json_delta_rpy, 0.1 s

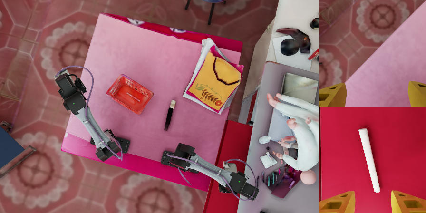R -59 -414 183, -8 -2 -100, 25 -97 0, 30. L 179 390 286, 36 40 -85, 75 -66 0, 54. Camera -100 -104 1957, 18 5 -98, 27 -96 0

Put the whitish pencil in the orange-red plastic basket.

{"right": {"position": {"x": 0.4, "y": 0.9, "z": -3.7}, "rotation": {"roll": 0.1, "pitch": 0.2, "yaw": 0.0}}, "left": {"grip": 0.59}}
